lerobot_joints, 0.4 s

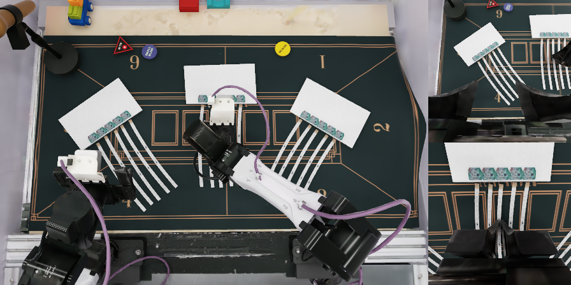R joints 49 118 75 -20 30 44, 336 -6 20, 63 -2 -78, -3 -100 0, 8. L joints -19 35 30 -33 -15 -12, 222 266 151, 79 -1 -62, -1 -100 1, 93. Camera 209 17 813, 12 -1 -99, -1 -100 1
{"right_j1.pos": 49.2, "right_j2.pos": 117.6, "right_j3.pos": 74.6, "right_j4.pos": -20.0, "right_j5.pos": 30.0, "right_j6.pos": 44.0, "right_grip.pos": 9, "left_j1.pos": -19.4, "left_j2.pos": 35.0, "left_j3.pos": 30.2, "left_j4.pos": -32.9, "left_j5.pos": -15.4, "left_j6.pos": -12.3, "left_grip.pos": 100}

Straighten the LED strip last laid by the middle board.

{"right_j1.pos": 49.2, "right_j2.pos": 117.6, "right_j3.pos": 74.6, "right_j4.pos": -20.0, "right_j5.pos": 30.0, "right_j6.pos": 44.0, "right_grip.pos": 23, "left_j1.pos": -19.4, "left_j2.pos": 35.0, "left_j3.pos": 30.2, "left_j4.pos": -32.9, "left_j5.pos": -15.4, "left_j6.pos": -12.3, "left_grip.pos": 100}
